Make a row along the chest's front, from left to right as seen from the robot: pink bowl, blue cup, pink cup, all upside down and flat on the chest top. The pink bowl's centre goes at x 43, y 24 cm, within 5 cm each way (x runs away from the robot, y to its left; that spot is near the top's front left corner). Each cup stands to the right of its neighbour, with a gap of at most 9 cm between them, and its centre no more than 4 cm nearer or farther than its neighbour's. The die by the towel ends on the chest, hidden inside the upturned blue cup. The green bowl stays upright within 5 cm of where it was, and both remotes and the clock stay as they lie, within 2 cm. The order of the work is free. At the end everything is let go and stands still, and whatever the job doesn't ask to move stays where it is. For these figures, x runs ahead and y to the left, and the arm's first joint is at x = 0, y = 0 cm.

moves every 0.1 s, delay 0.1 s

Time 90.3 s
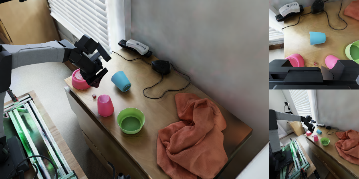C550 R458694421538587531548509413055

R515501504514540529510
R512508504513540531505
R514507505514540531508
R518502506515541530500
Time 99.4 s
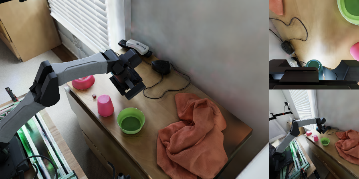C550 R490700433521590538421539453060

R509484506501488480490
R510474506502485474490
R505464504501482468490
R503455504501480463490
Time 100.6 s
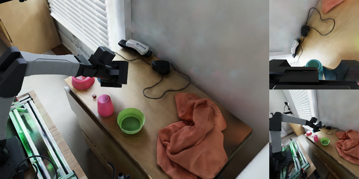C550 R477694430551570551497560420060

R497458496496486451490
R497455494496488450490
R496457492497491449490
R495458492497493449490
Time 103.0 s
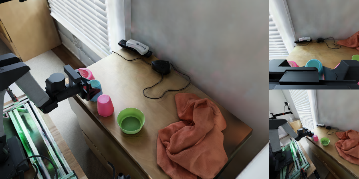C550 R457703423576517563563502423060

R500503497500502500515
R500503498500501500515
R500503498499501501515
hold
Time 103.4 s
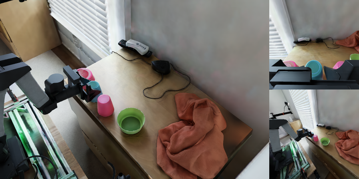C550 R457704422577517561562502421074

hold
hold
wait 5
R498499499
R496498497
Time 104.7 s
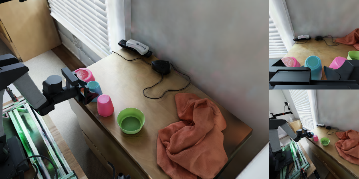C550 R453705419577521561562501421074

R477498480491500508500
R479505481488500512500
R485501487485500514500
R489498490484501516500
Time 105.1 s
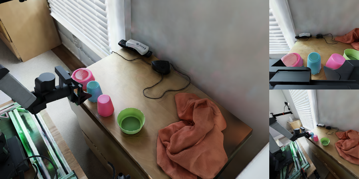C550 R448702415575527560563500422074

R492485494484501517500
R494473496486501516500
R491459492488501514500
R487453488490501513500
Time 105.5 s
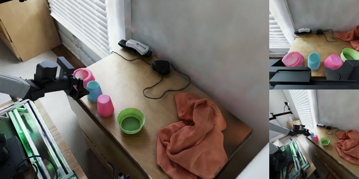C550 R446694414570545555563497422074

R485454485493501511500
R486455485496501509500
R488466488498500507500
R491474492499500505500
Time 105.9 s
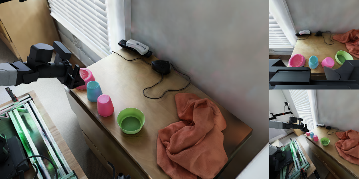C550 R444677412568552552563497422074

R493485495500500504500
R496490498501500503500
R498490500502500502500
R499487502504500501500
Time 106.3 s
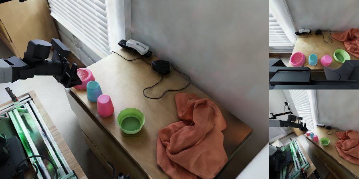C550 R442676409566556550563496422074

R501485504505500500500
R501484505505500500500
R502484505505500499500
R501488504504500500500
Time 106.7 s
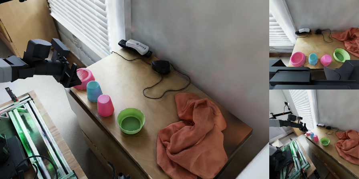C550 R442674409566556550562497422074

R499495502
hold
R499503500
R500503500
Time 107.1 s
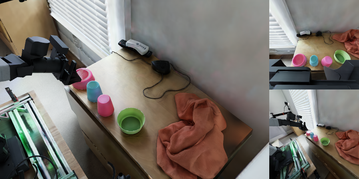C550 R442671410566554552562499422074

R500502500
R501502499
R501502499
hold
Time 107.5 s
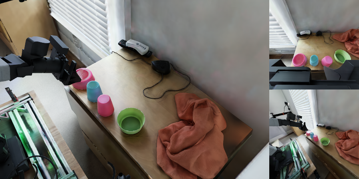C550 R442672410566554552562499422074

hold
hold
hold
hold
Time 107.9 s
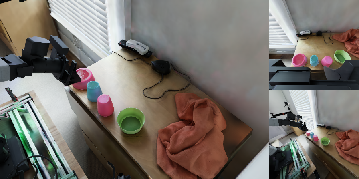C550 R442672410566554552562499422074

hold
hold
hold
hold
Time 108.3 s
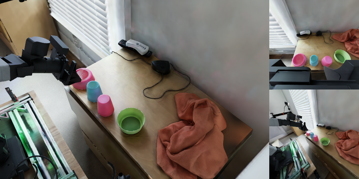C550 R442672410566554552562499422074

done
